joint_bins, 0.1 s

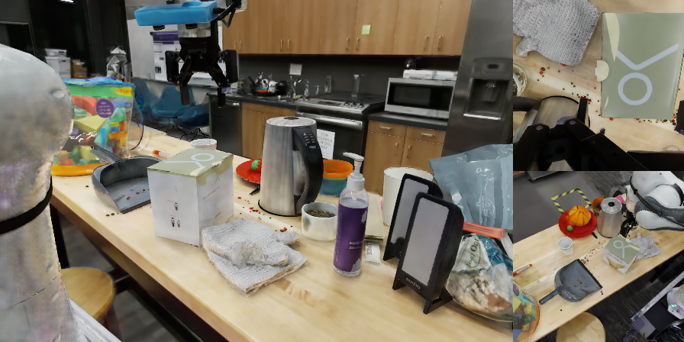R joints 6 -29 3 -145 2 118 -5, 392 64 273, 1 0 -100, -22 98 0, 79. Camera -91 -407 364, 77 55 -33, 58 -82 0

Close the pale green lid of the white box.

128 129 128 128 128 128 128 254
